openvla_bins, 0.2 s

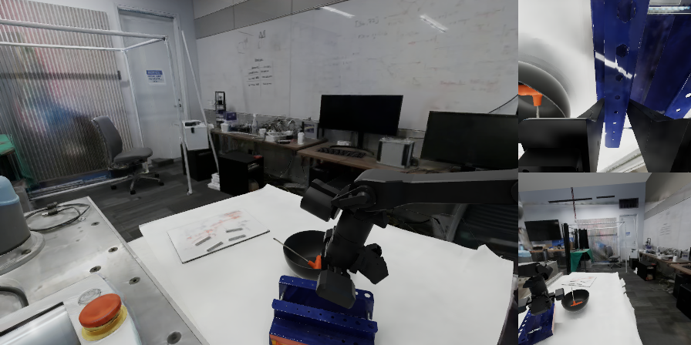R 138 241 528, -22 89 40, -31 32 -89, 21. Camera 490, -2 -94 -34

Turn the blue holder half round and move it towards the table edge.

128 122 125 128 128 128 0
